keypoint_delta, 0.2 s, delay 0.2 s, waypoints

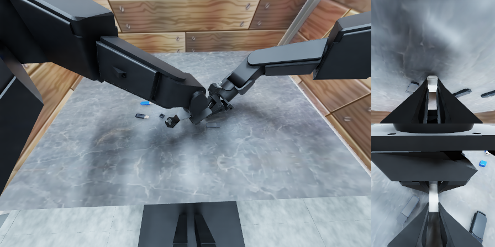R 81 350 243, -64 67 -38, -50 1 86, 18. L 45 350 222, 21 97 13, -51 0 86, 18. Base. Camera 367, -1 87 49, 100 1 0

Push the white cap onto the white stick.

R498500500506500490493500512 L503500500494500511507500488 B500500500
